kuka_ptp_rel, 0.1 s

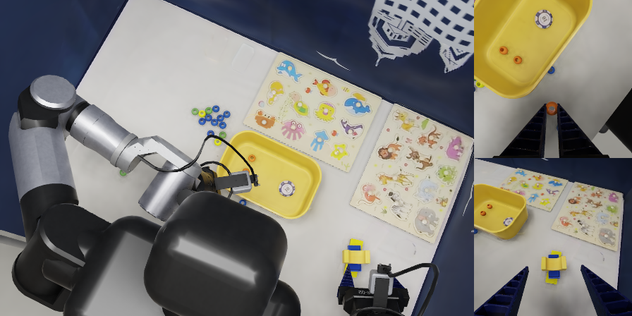R joints 63 -56 -12 -144 -51 15 -100, 212 -294 156, 72 29 -63, 37 -93 0, 76. L joints -62 55 -79 -140 44 74 40, 228 59 111, 19 -28 -94, -81 -58 1, 16. Camera 36 -67 1397, 23 10 -97, 40 -92 0

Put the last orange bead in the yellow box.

R: GRIP(76.3)
L: PTP_REL {A1 -1.20, A2 -1.39, A3 0.88, A4 3.69, A5 2.44, A6 -0.16, A7 1.58}
L: GRIP(9.2)
